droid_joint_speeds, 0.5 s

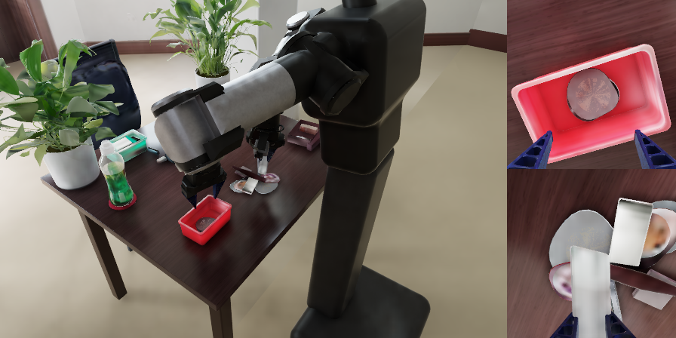R joints -80 -20 86 -101 -65 81 -102, 245 21 101, 0 0 -100, 91 42 0, 21. L joints -32 83 -56 -126 56 60 44, 267 292 111, 17 -5 -98, -26 -96 0, 66. Camera -315 841 843, 47 -63 -62, -81 -59 0

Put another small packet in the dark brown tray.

[0.22, -0.29, -0.12, -0.10, 0.06, -0.12, 0.29, 0.94, 0.00, 0.00, 0.00, 0.00, 0.00, 0.00, 0.00, 0.36]
